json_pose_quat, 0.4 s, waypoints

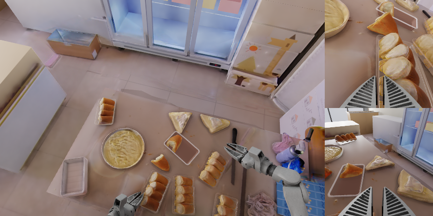R 447 -331 191, 62 61 -50, 70 -71 0, 19. L 206 162 40, 56 -49 -67, -38 -87 32, 12. Camera 72 35 1294, 49 1 -87, 1 -100 0
{"right": {"position": [0.447, -0.331, 0.191], "rotation": [0.189, -0.800, -0.330, -0.464], "gripper": 0.019}, "left": {"position": [0.206, 0.162, 0.040], "rotation": [0.223, 0.904, -0.127, 0.343], "gripper": 0.012}}

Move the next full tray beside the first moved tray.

{"right": {"gripper": 0.020}, "left": {"position": [0.206, 0.162, 0.035], "rotation": [0.222, 0.905, -0.127, 0.339], "gripper": 0.005}}
